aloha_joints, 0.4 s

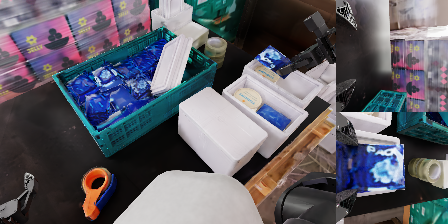R joints 50 -80 -61 -63 -38 40 54, 358 -796 209, 57 -5 -82, 4 -100 9, 81. L joints -2 10 3 -121 9 44 -5, 592 237 154, 95 -13 -27, -14 -99 -1, 92. Camera 105 -3 804, 48 -37 -79, -61 -79 0
[-0.028, 0.169, 0.050, -2.106, 0.164, 0.761, -0.090, 1.00, 0.873, -1.405, -1.066, -1.097, -0.671, 0.690, 0.944, 0.88]

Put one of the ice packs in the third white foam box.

[-0.028, 0.169, 0.050, -2.106, 0.164, 0.761, -0.090, 1.00, 0.926, -1.518, -0.990, -1.027, -0.717, 0.743, 0.926, 0.43]
